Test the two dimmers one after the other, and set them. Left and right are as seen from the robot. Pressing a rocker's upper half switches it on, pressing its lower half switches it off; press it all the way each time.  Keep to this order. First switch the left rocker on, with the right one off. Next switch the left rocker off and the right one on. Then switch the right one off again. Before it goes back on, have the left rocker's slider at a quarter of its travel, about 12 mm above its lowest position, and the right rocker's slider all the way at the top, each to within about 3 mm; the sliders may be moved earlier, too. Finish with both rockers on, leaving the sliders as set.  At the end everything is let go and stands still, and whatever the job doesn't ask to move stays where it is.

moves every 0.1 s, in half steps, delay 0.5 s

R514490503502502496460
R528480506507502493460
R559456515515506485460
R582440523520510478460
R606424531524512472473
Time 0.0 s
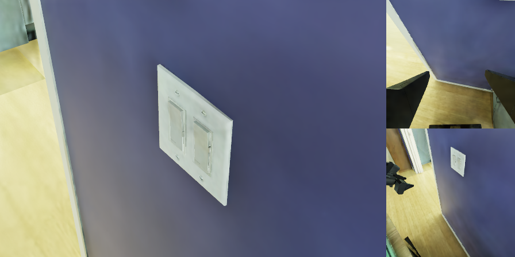C539 R433623340552562560575500434087

R617418538527512470487
R619422538529512470500
R611430539527510470500
R599442538524510474500
R587452537522510476500
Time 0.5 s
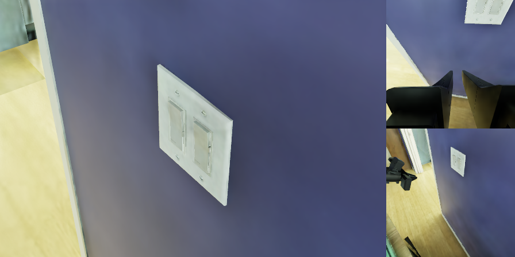C539 R449613344563546563571499429000

R571468536518508479500
R560480533515506483500
R538490523511504489500
R521494514506504495500
R508496505
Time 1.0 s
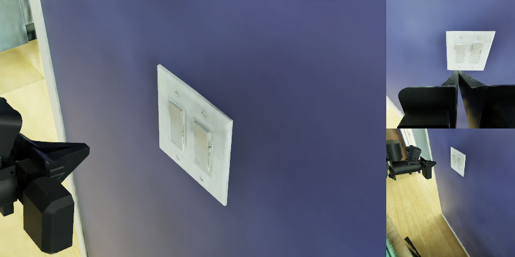C539 R476597354577515563563499423000

R502498502
hold
hold
hold
hold
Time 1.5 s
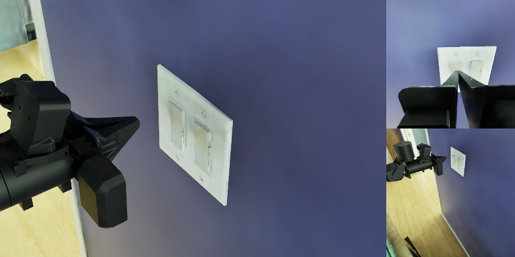C539 R485595359580504560560500420000

R509502507
R517506513
R528506520
R536508525
R532506523
R526506520
R517504513
R511500507
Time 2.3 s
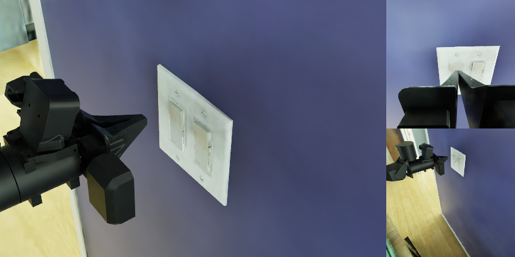C539 R489596362580503560560500420000

R506500504
R504500504
R504498502
R506500504
R506498504
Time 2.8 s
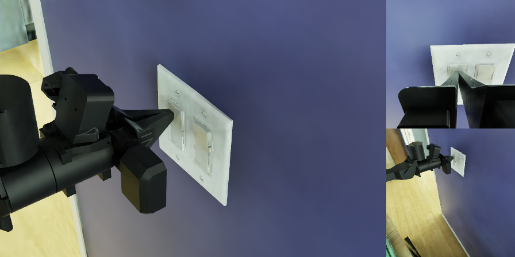C539 R495598366580504560560500420000

R504498502
R496502498
R491510491
R493532493
R496548498
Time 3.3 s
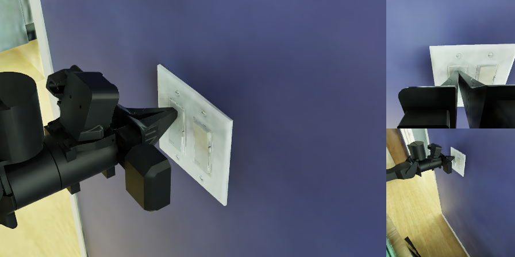C539 R495598367580505560560500420000

R502546500
R504536502
R504518502
R504506504
R504502502
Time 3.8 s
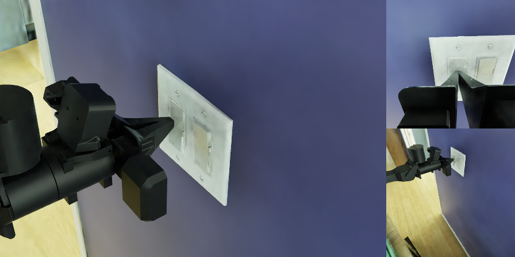C539 R494604366580504560560500420000

R504500502
R504498502
R504498502
hold
hold
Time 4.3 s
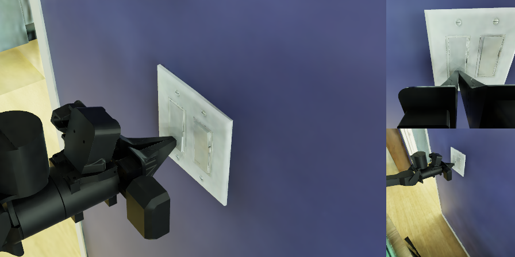C539 R495609366580504560560500420000

hold
hold
R496494496
R491492487
R501482482
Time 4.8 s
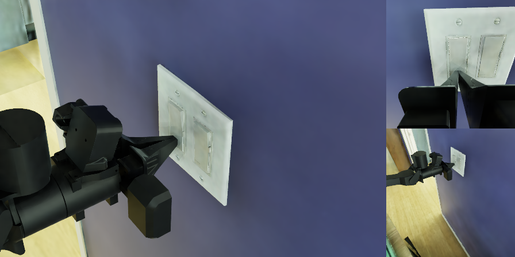C539 R495609366580504560560500420000

R512470479
R513474489
R510488497
R508498505
R506500504
R504504504
R504508502
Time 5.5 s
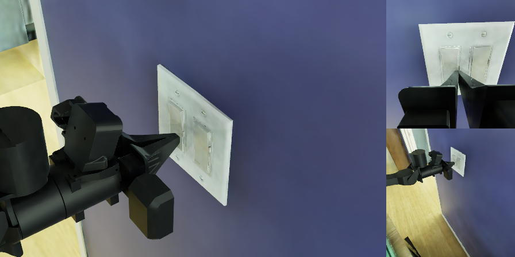C539 R497604362580503559559501420000

R502516500
R502524502
R502522502
R502516502
R500512500
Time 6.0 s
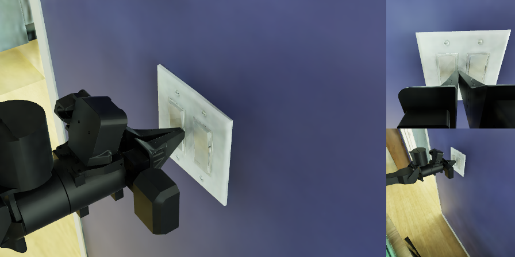C539 R497603363580503560560501420000

R496508498
R496502494
R497492488
R506476478
R512462471
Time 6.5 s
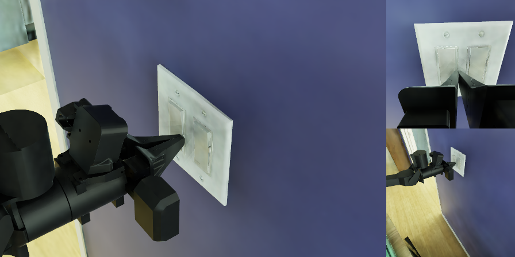C539 R497606363580503560560501420000

R516460475
R516464481
R515478489
R510488497
R506496500
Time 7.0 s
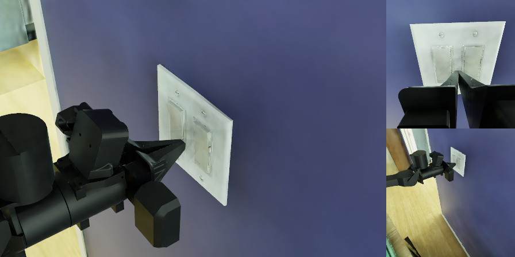C539 R499603359580504560560501420000

hold
hold
hold
hold
R502498500
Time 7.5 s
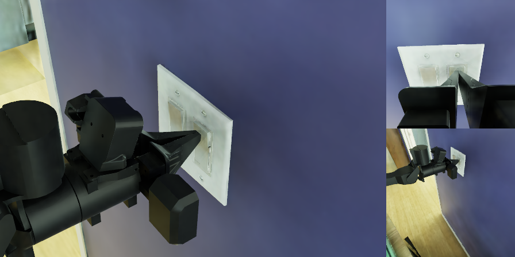C539 R502598357580504559559501420000

R504500504
R504498504
R506500502
R504500502
hold
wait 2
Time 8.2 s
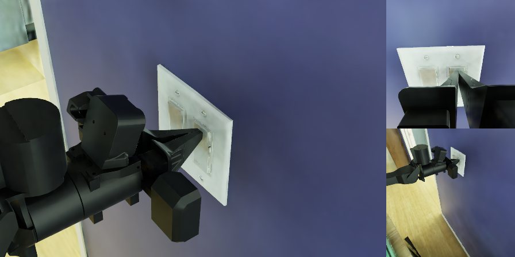C539 R502598357580503560560501420000

R496504494
R491506487
R501516482
R514522479
R515518487
R510510497
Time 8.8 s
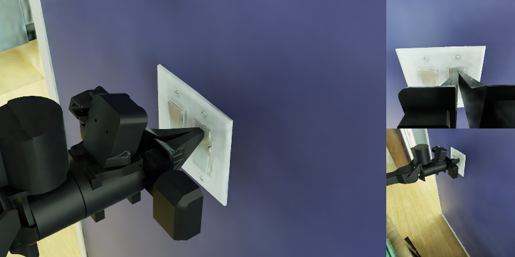C539 R502598357580504560560501420000

R508502505
R506500504
R504498502
R502496502
R502490500
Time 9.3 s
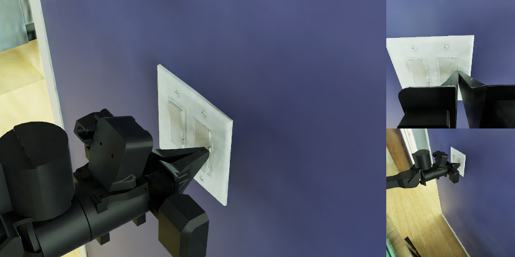C539 R504602354580504560560501420000

R502486500
R502484500
R502486500
R502492500
R502492500
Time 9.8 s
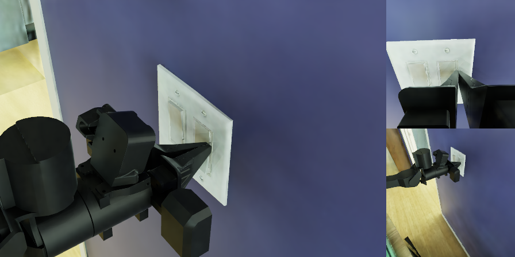C539 R504600354580503560560501420000

R498494498
R496496498
R494506498
R490510497
R486530503
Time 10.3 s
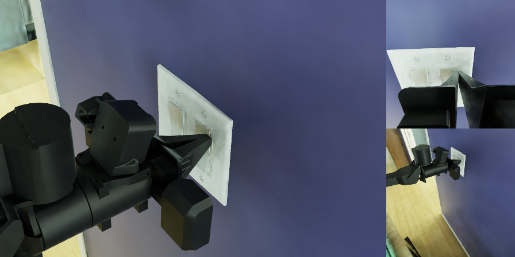C539 R505597354580505560560501420000

R487546509
R491548513
R495540512
R499524510
R503516508
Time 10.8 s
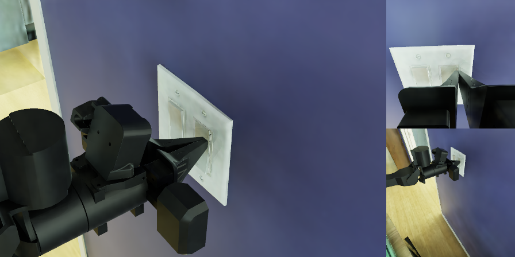C539 R503599354580504560560501420000

R502506504
R502504500
hold
hold
R504500500
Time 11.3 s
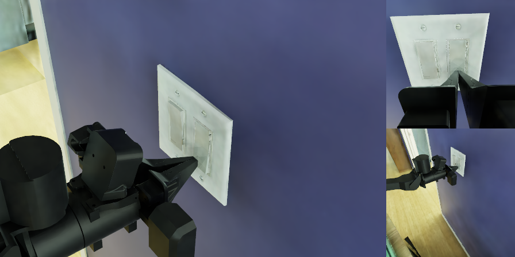C539 R501608357580504560560501420000

R506498502
R506500502
R504502502
R504498502
R506498502
R496496496
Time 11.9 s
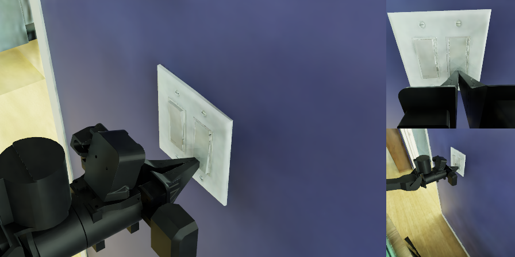C539 R502608357580503560560501420000

R489490491
R491470493
R494450496
R500450500
R504460502
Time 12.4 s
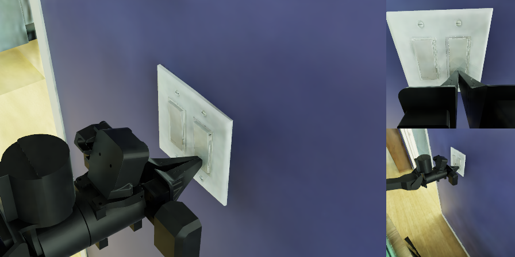C539 R502608357580504560560501420000

R506480502
R506496504
R506502502
R504502502
R504502502
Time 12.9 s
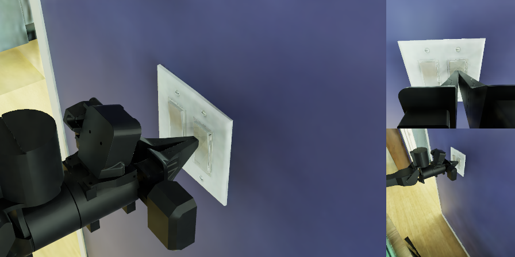C539 R502598357580503560560501420000

R504500504
R494500502
R482498499
R470502520
R463500541
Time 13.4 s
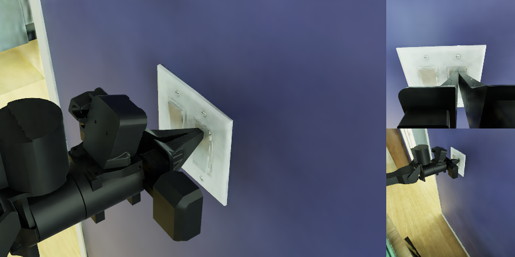C539 R502598357580504560560501420000

R470500544
R481500537
R494498520
R499498510
R504500504
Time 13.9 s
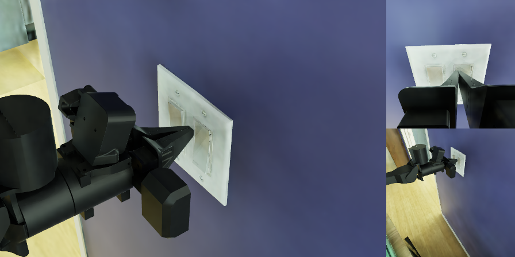C539 R498598361580504560560501420000

R504500504
hold
hold
hold
hold
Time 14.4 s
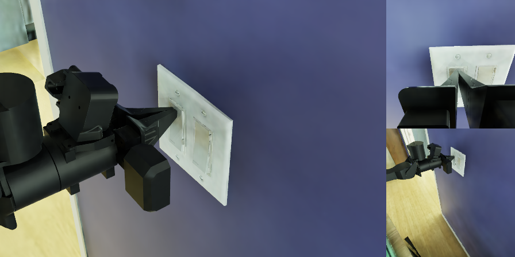C539 R495598366580503560560500420000

R494500496
R487502491
R468504477500498500540
R453504464500498498540
R441508455500500498540
R438512453500500500540
R443512457500500500538
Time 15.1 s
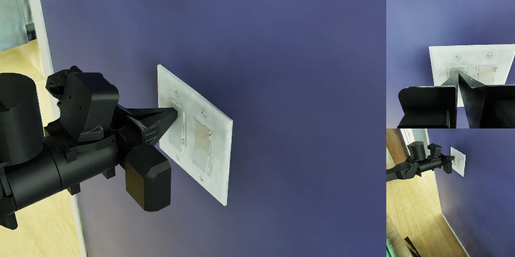C539 R495598366580504560560500420000

R451514462500500500526
R466512473
R479508482
R491502493
R496502498
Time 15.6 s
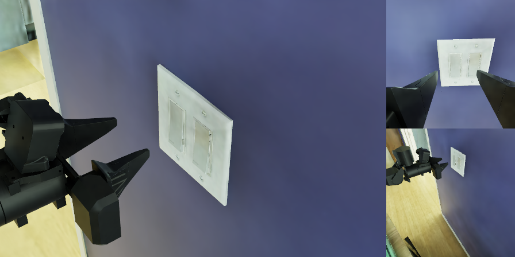C539 R481600355580503560560500420082

hold
hold
hold
hold
hold
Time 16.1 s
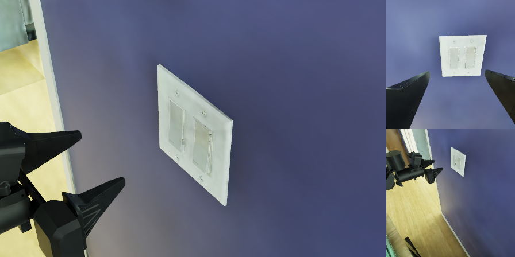C539 R476601351580503560560500420086

hold
hold
hold
hold
hold
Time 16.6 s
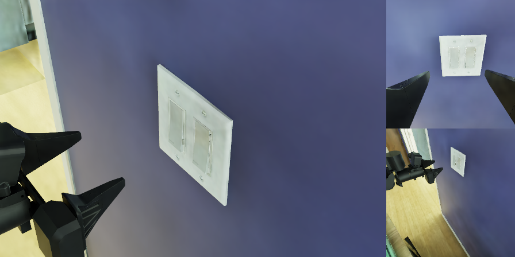C539 R476601351580503560560500420086

hold
hold
hold
hold
hold
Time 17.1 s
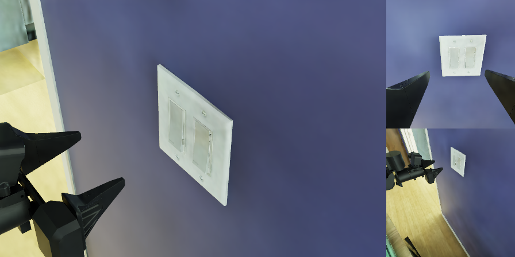C539 R476601351580503560560500420086

done
